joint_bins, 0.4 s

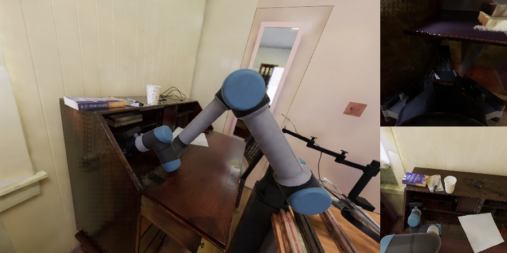R joints -166 -45 102 -201 -90 -1, 712 322 32, 78 21 -59, 26 -97 0, 47. Camera 193 678 422, 39 -86 -32, -87 -46 17

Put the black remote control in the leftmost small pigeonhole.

128 128 128 128 128 128 185
